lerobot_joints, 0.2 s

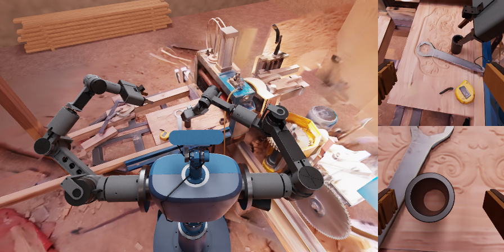R joints 8 105 -39 80 67 32, 525 4 90, 49 22 -84, 41 -91 0, 62. L joints -32 41 -85 -127 69 21, 481 219 282, 36 -67 -65, -88 -48 0, 65. Camera -321 27 992, 65 -1 -76, -2 -100 0
{"right_j1.pos": 8.4, "right_j2.pos": 104.9, "right_j3.pos": -38.6, "right_j4.pos": 80.3, "right_j5.pos": 66.6, "right_j6.pos": 32.0, "right_grip.pos": 92, "left_j1.pos": -32.3, "left_j2.pos": 41.3, "left_j3.pos": -84.6, "left_j4.pos": -127.4, "left_j5.pos": 68.6, "left_j6.pos": 20.5, "left_grip.pos": 96}

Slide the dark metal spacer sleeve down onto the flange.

{"right_j1.pos": 8.7, "right_j2.pos": 105.0, "right_j3.pos": -38.4, "right_j4.pos": 80.2, "right_j5.pos": 66.6, "right_j6.pos": 31.9, "right_grip.pos": 92, "left_j1.pos": -32.3, "left_j2.pos": 41.7, "left_j3.pos": -84.5, "left_j4.pos": -127.4, "left_j5.pos": 68.8, "left_j6.pos": 20.4, "left_grip.pos": 97}
